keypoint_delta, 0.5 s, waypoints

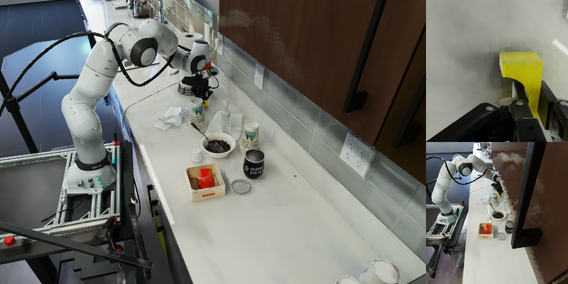R -56 894 1465, 0 100 0, -87 0 50, 15. Camera 925, 0 63 78, 100 0 0

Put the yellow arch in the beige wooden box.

R499425471485500505513500494
